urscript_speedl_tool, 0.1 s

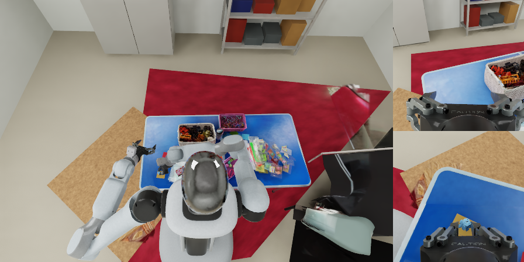R -229 1390 394, -44 89 -11, -33 -4 94, 23. L -279 1190 535, 24 59 77, 95 1 -30, 101. Camera 1432, 2 89 46, 100 -2 0

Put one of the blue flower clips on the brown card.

speedl(in_tool([-0.001, -0.005, 0.003, 0.00, 0.00, 0.00]), a=5) # right
rq_move(237) # right
speedl(in_tool([0.000, 0.000, 0.000, 0.00, 0.00, 0.00]), a=5) # left
rq_move(0) # left
